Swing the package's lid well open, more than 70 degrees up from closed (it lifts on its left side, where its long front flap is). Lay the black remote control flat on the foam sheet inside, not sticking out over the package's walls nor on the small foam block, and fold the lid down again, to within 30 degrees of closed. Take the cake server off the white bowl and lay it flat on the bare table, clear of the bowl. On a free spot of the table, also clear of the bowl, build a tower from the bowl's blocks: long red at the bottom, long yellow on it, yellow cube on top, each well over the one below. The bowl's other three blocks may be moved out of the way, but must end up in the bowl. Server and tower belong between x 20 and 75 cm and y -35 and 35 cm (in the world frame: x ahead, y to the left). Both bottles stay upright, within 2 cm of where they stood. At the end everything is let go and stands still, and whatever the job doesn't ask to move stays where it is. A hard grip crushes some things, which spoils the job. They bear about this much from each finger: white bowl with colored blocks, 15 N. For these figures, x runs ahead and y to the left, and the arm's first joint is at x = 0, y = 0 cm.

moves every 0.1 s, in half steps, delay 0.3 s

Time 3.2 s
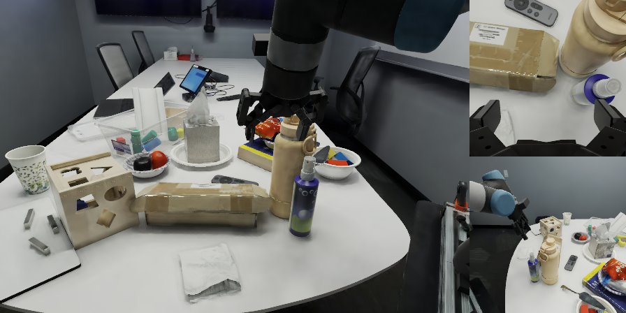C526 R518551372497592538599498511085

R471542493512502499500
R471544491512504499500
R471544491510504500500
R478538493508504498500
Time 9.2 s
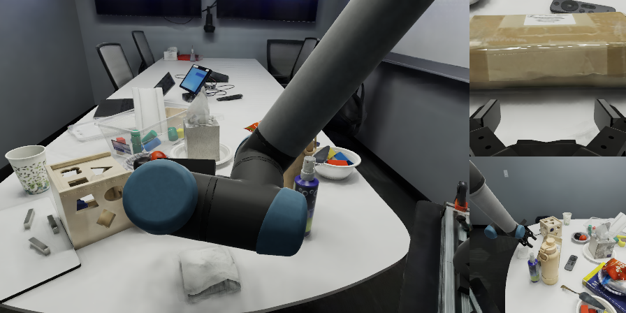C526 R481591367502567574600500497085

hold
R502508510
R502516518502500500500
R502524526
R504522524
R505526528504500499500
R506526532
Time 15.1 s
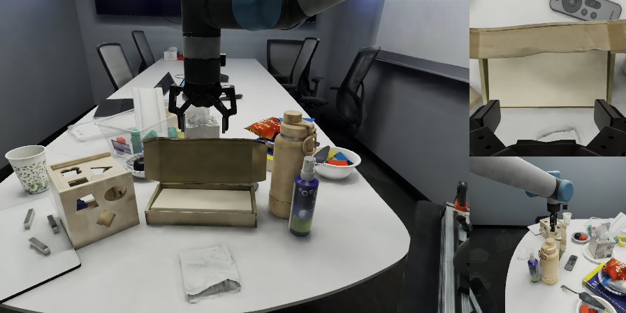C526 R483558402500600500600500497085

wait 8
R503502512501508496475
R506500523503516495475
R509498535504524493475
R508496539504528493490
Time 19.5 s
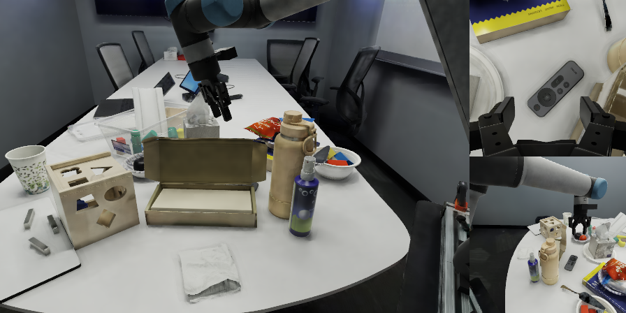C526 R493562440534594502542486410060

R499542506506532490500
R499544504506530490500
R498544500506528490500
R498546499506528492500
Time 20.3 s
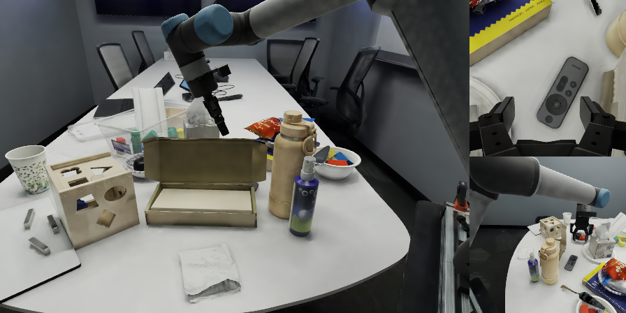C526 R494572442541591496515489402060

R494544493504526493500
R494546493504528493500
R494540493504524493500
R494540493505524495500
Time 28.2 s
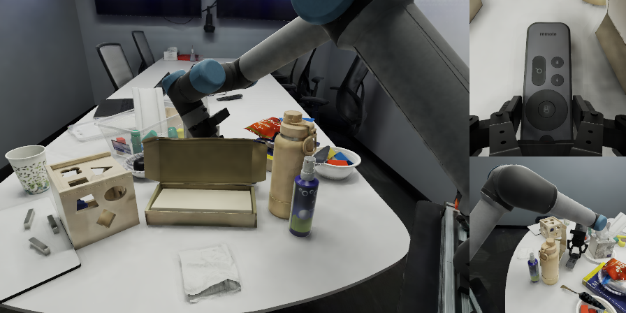C526 R496598437549585482468499405044

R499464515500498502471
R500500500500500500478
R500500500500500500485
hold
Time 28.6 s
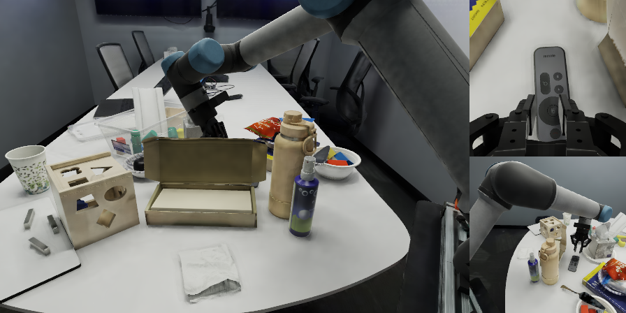C526 R496589440550585483469498405016

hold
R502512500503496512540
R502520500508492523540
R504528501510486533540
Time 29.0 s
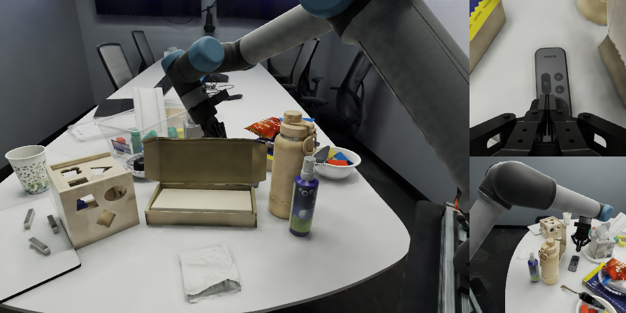C526 R496589440550585483469498405002

R504530501512484540540
R505532503513482544540
R504532501513482546535
R506534499512484540519
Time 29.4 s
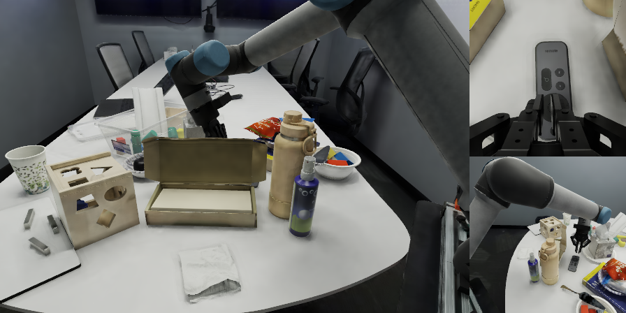C526 R496592440544589486472498404017

R507534496510486533518
R507530496508490525513
R507528494506494517500
R506526492505496511500
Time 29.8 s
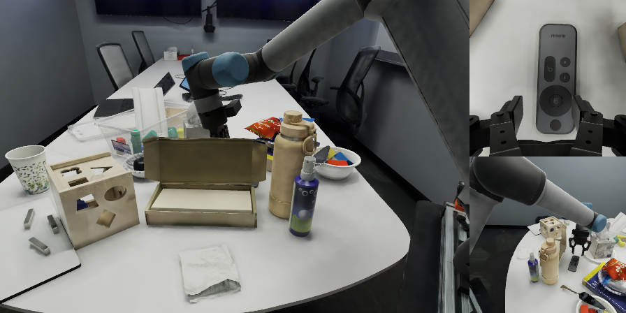C526 R497597440526596494481499402055

R506524492501498506500
R506522492
R506520492
R504520493
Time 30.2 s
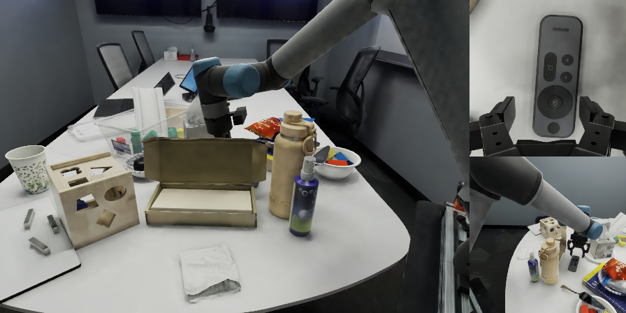C526 R497601439520598497483500401059

R504520493
R504522493
R504520493
R504520493
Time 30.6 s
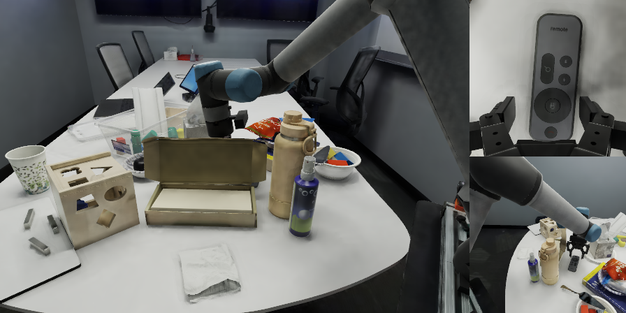C526 R498602439519598497484500401059

R504518493
R504518493
R504516493
R502516493
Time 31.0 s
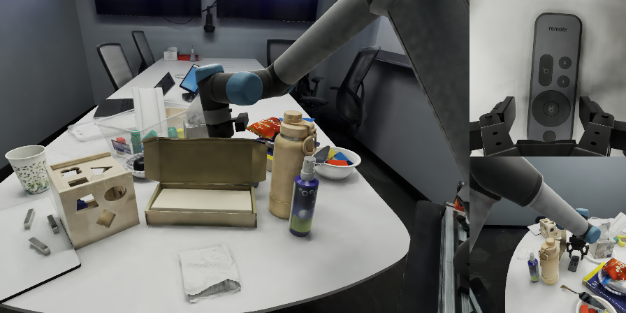C526 R498604438519598497484500401059

R502514493
R503514495
R503514495
R503514495
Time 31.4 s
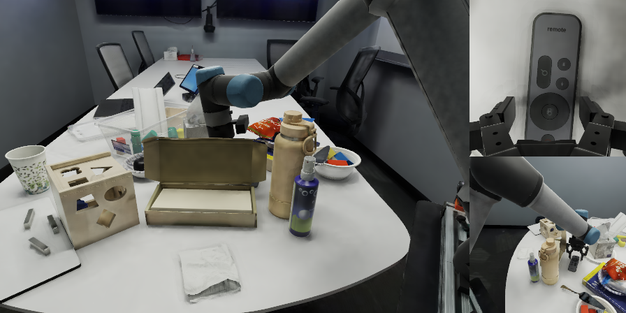C526 R498605438519598497483500401059

R503514495
R503514495
R503514495
R503514495
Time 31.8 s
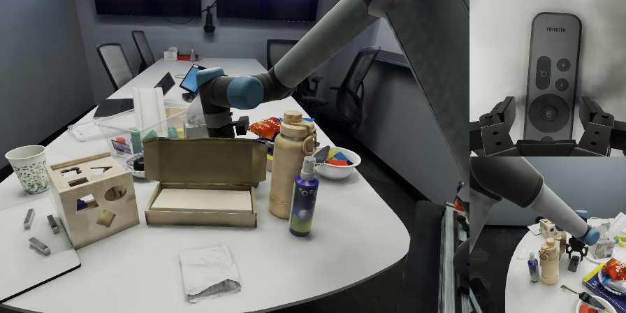C526 R498606437519598497483500401059

R503514495
R503514497
R501512498
R501510498
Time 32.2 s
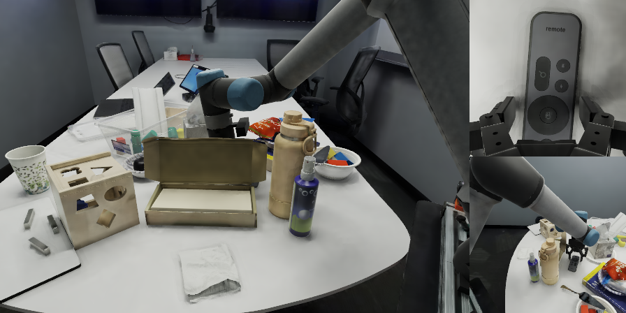C526 R499607437519598497483500401059

R501508498500500500460
R501506498500500500460
R501506498500500500460
R501506498
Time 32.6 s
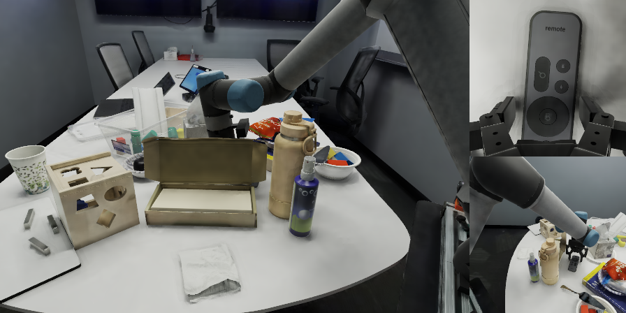C526 R499608437519598497483500401059

R501504498500500500460
R501504498500500500460
R503504497500500500460
R503502495500500500460
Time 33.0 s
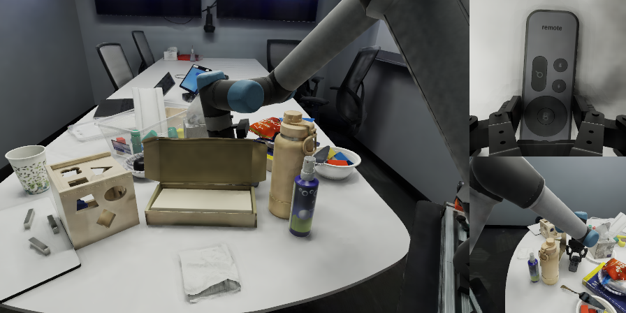C526 R499608437519598497484500401048

R503502495
R503502495
R503502495
R503502495
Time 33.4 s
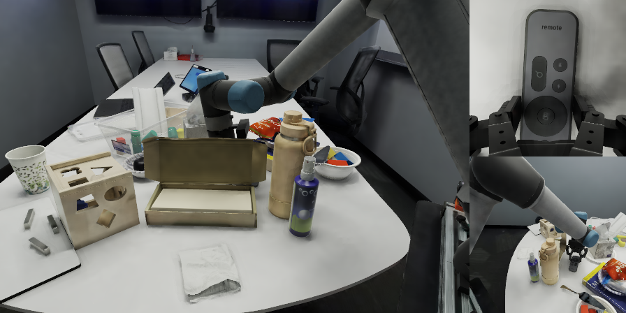C526 R499608437519598498483501401048

R503502495
R503502495
R503502495
R503502495
R503502495
R503502495
R503502495
R503502495
R503494497
R503486497
R502476501
R503464503
R501436514
R499412523
R499390531
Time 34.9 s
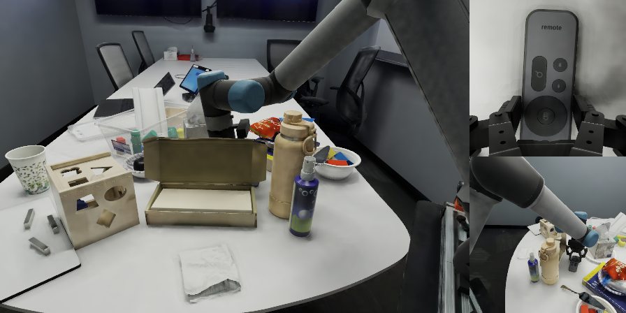C526 R499607437519598497484500401048

R498378535
R499400529
R499426523
R499450515
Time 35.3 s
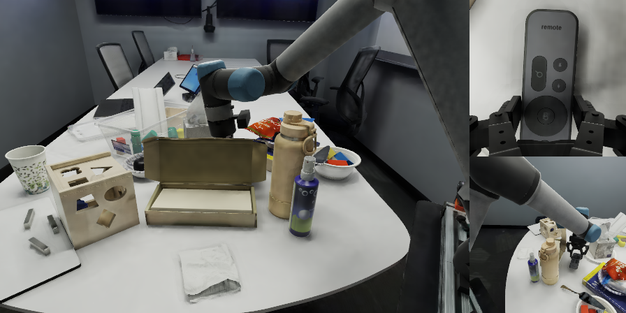C526 R499598439519598497484500401048

R499468511
R498478509
R498484507
R499490504
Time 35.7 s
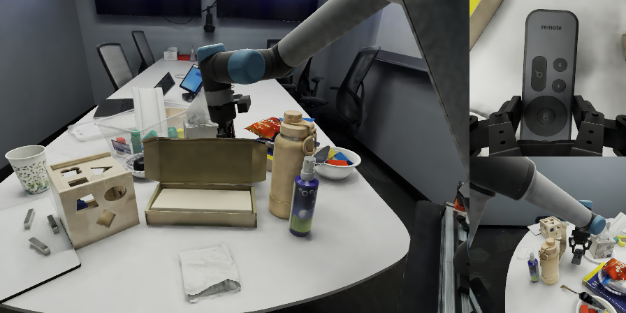C526 R499591441519598497484500401048

R500496502
hold
hold
R500504500
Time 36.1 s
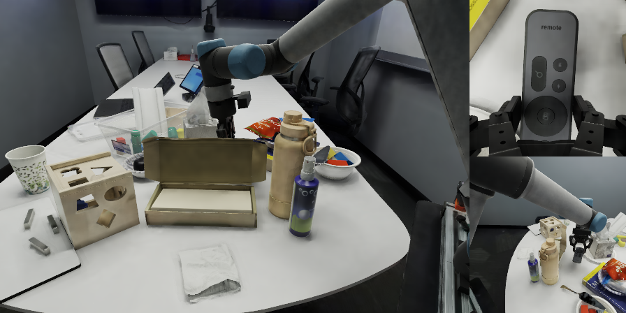C526 R499588442519598497483500401048

R500504498
R500504498
R500504498
R500504498
R500504498
R501504498
R501504498
R501504498
R500504498
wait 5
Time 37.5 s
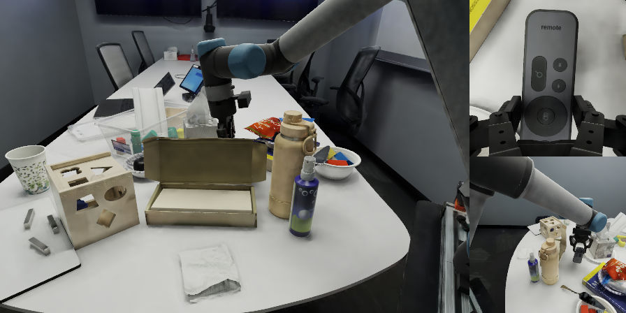C526 R499589442519598497483501401048

hold
R493454496498498500490
R487410489496496501490
R480370484496496501490
R475342481496494501490
R474346478496494501490
R475356473496494501490
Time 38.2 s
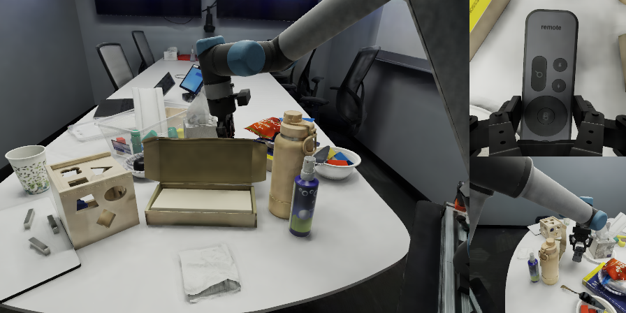C526 R498584441519598496484499401048

R475376465496494501490
R475392459
R475410450
R475422442499496502490
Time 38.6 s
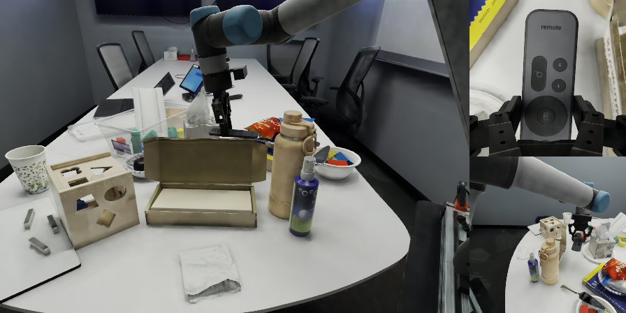C526 R495567438519598494486497401048

R477438442
R480452445499496502490
R481462449
R482468453
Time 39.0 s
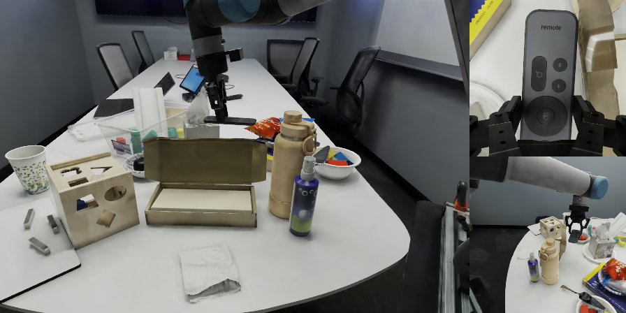C526 R492558431520598493488495401048

R487476464
R489480464499498502490
R489484464
R489488457
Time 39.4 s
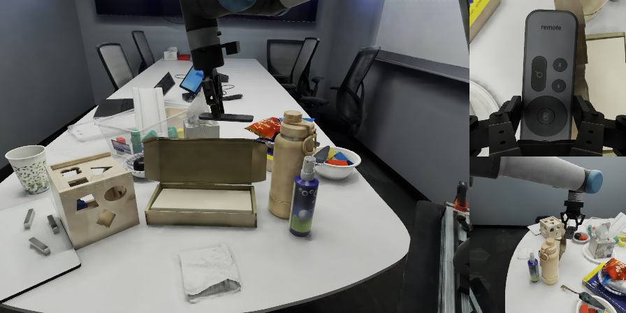C526 R490555426519598493489495401048

R489490455498498500490
R488490451
R488490451498496500490
R491490463
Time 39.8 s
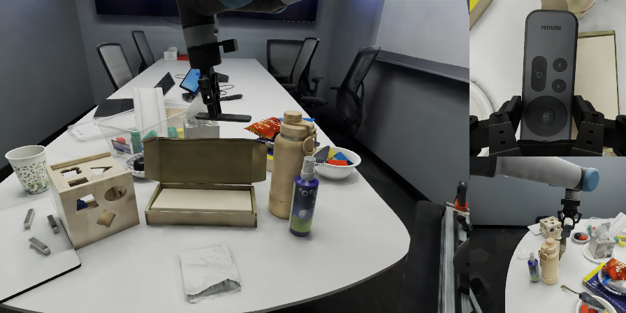C526 R488554421519598492490494401048

R491492463
R492492461
R491492457
R490492453
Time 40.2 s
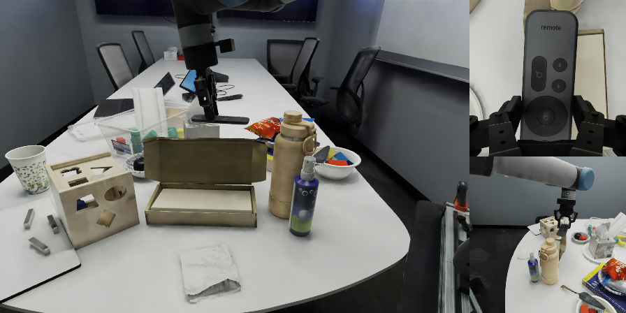C526 R487554417519598492491493401048

R488492451498498500490
R488492451
R488492451
R489492457
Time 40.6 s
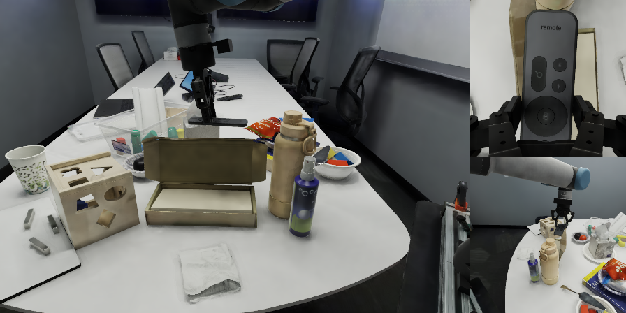C526 R486554411519598491492493401048

R489494457499498502490
R489496457
R489498455
R488498453499498502490
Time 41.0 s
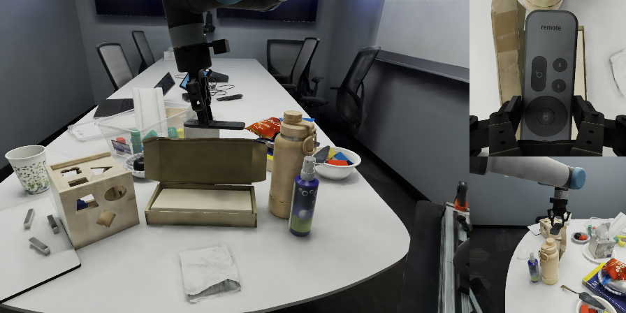C526 R484553406519598491492492401048

R488498453
R487502454498496500490
R487506456
R487510456
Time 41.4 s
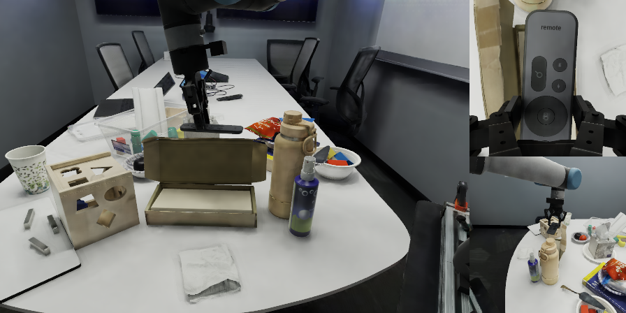C526 R482554400519598490493491401048

R488510462
R489516466498498500490
R490522467
R488526470496496501490
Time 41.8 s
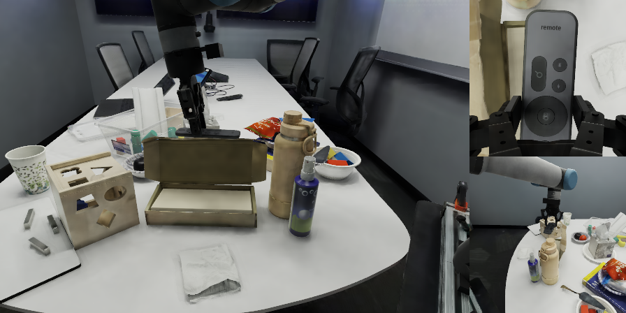C526 R481555396519598489495490401047

R489534474
R490540476
R491544480
R494538483
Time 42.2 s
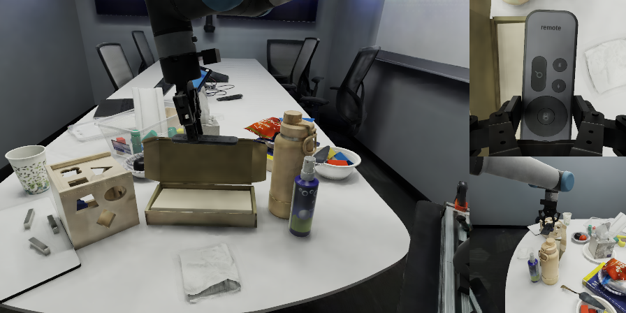C526 R479558391519598489496489401047

R495538489498498500490
R496540493
R495544497498496500490
R495546497
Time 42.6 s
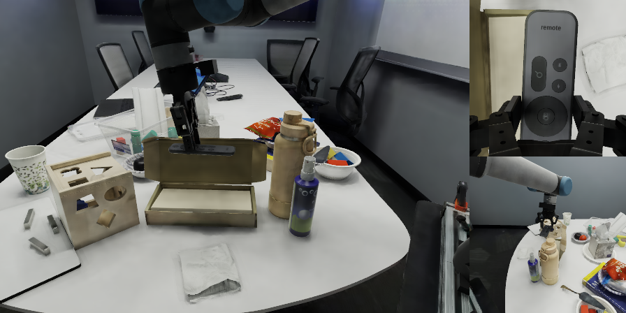C526 R478563389519598488497488401047

R498540499
R498540500
R499542502498498500490
R499544504
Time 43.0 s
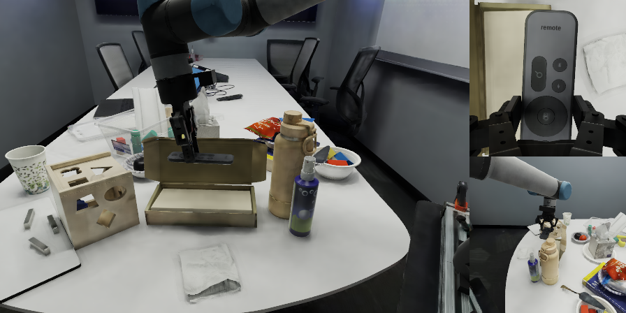C526 R478568388519597488498488401047

R497548505
R498548507498498500490
R500548508
R500548508498498500490
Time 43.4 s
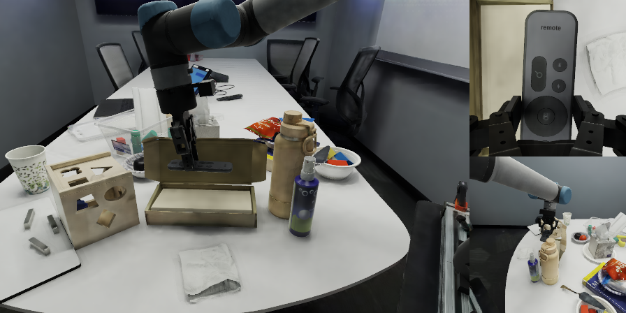C526 R477572389519597487498487401047

R502536508
R502534508
R502532508
R500532508498498500490
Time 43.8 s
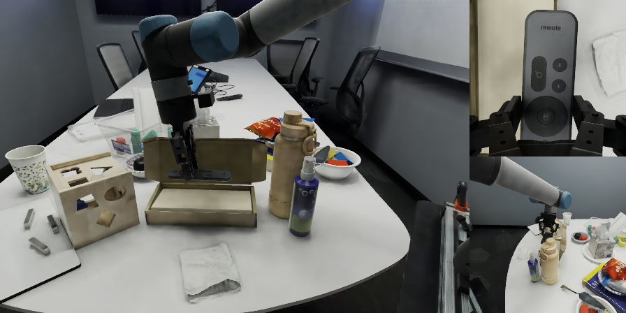C526 R477578389519597487499487401047

R500532508
R500530508
R502528508
R501524506
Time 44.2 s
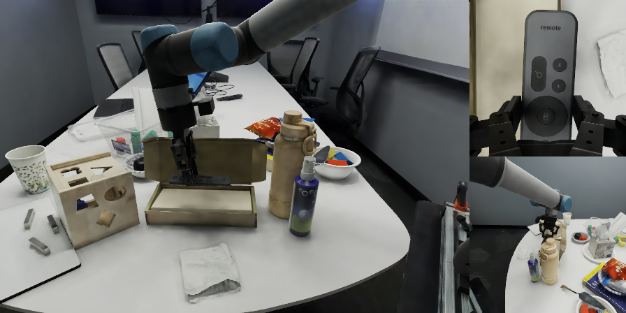C526 R477582390519597486500486401047

R501522506
R501520506
R501518506
R501518506498498500490
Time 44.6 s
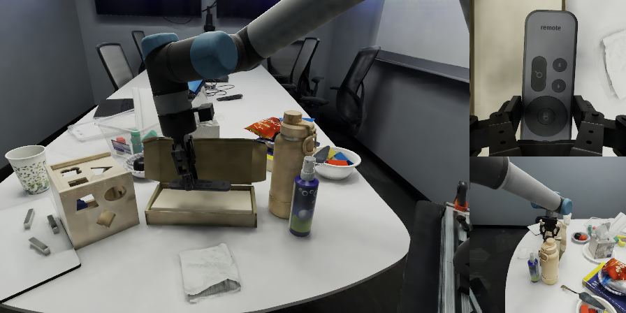C526 R476585390519597486500486401047

R501516506
R501514506
R503512505
R503512505
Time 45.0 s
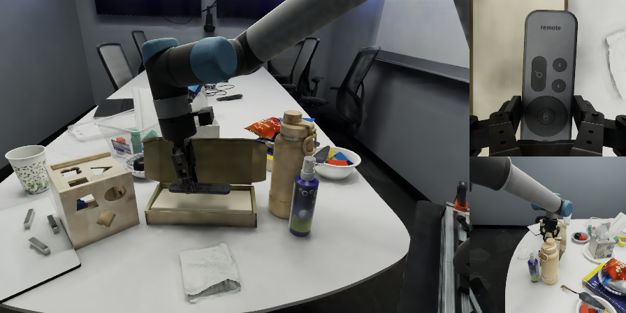C526 R476587390518597486501486401047

R503510503
R503510503
R501510504
R501510504
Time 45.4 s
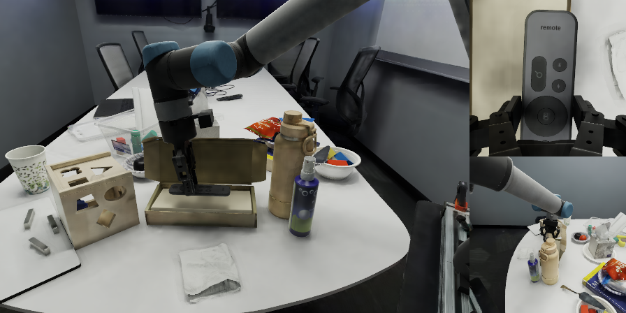C526 R476588391518597486501485401047

R501510506
R501510506
R503510505
R503510503
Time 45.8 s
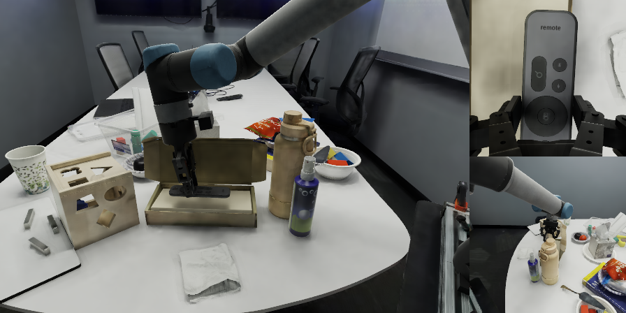C526 R476589391518597486501485401047

R503510503
R503508503
R503506503
R503504503
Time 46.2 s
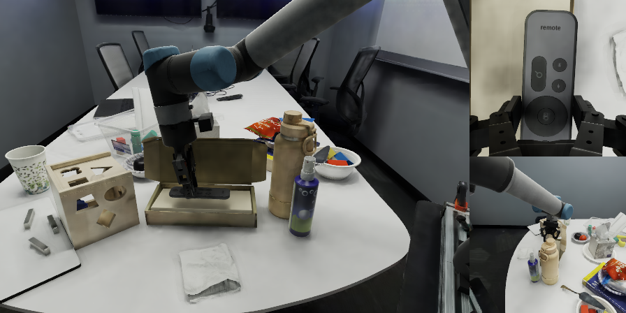C526 R476590391518597486501485401047

R503502503
R503500503
hold
hold
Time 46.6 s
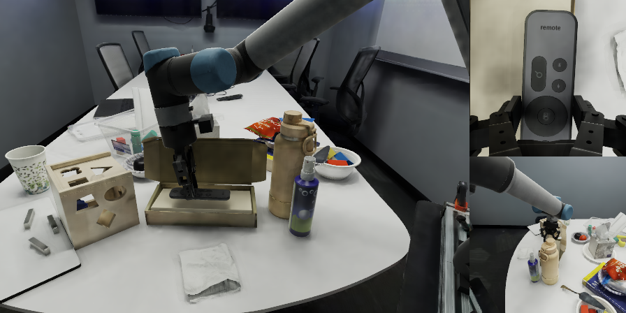C526 R476591391518597486501485401047

hold
hold
hold
hold
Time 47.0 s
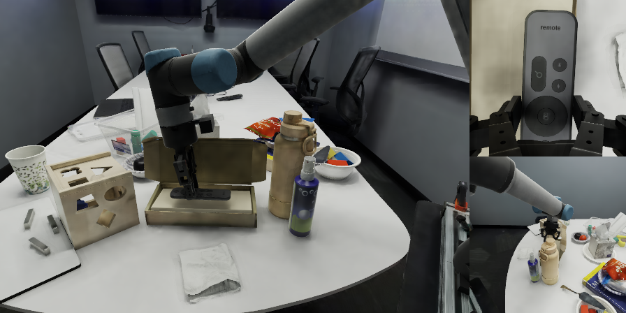C526 R477591391518597485501485401047

R499510506
R499520513
R498530519
R498530519
R500528516
R499522513
R500518508
R499518506
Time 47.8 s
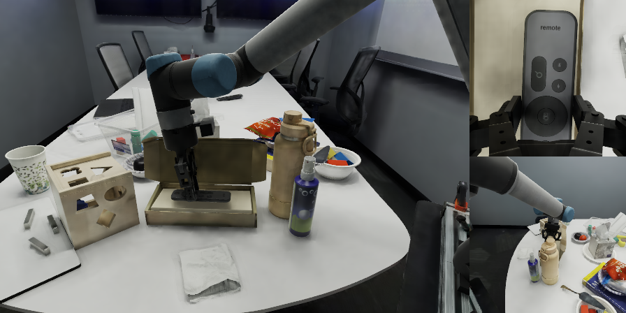C526 R477594393518597485501485401047

R499514504
R500510502
R500508502500500500514
R500504502500500500513
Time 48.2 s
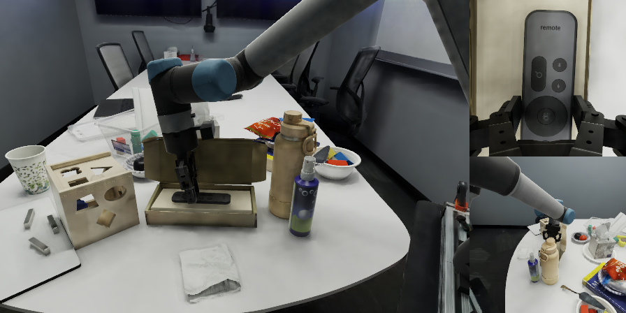C526 R477596394518597485501485401047

R500504502500500500513
R500504500500500500513
R500504500500500500513
hold
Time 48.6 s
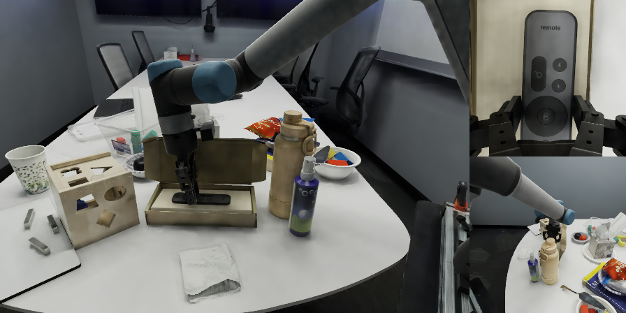C526 R477597394518597485501485401047

hold
hold
hold
hold
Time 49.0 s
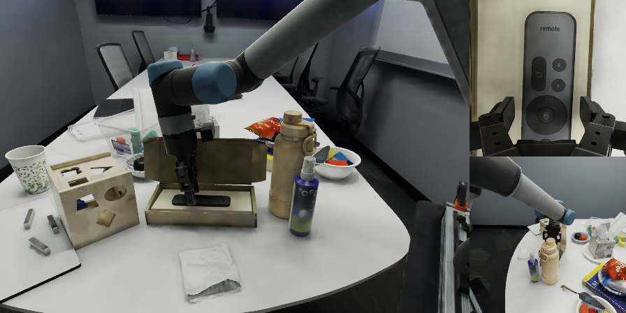C526 R477597394518597485501485401060

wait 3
R499482496
R500468492
R499444480
R499424469
R497410470503500503512
R500404473505502505512
R503380481509504512512
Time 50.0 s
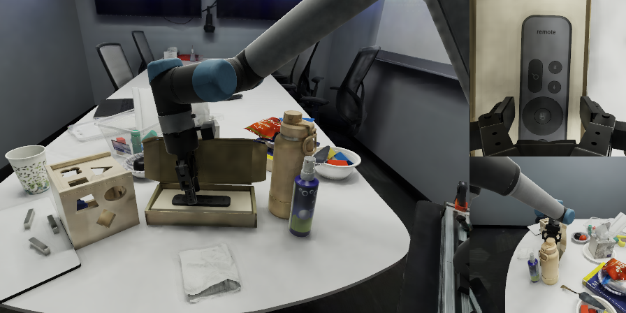C526 R477594393519597485501485401060

R507360488514504515512
R513354493515506519506
R514356497517506518500
R514376505515506517500
